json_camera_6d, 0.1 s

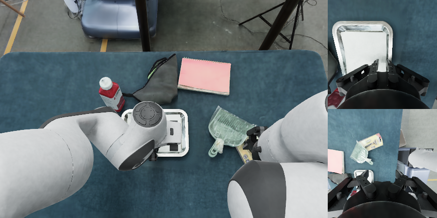R 205 137 547, -1 41 91, 1 91 -41, 85. L -34 136 837, 1 38 92, -1 92 -38, 26. Camera 864, -1 -38 -93
{"right": {"position": [0.205, 0.137, 0.547], "rotation": [1.000, -0.007, 0.019, 0.014, 0.913, -0.408], "gripper": 0.085}, "left": {"position": [-0.034, 0.136, 0.837], "rotation": [1.000, 0.001, -0.011, -0.005, 0.925, -0.381], "gripper": 0.026}}

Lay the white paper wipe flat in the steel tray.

{"right": {"position": [0.205, 0.137, 0.547], "rotation": [1.000, -0.007, 0.019, 0.014, 0.913, -0.409], "gripper": 0.085}, "left": {"position": [-0.035, 0.120, 0.795], "rotation": [1.000, 0.002, -0.012, -0.007, 0.924, -0.381], "gripper": 0.066}}
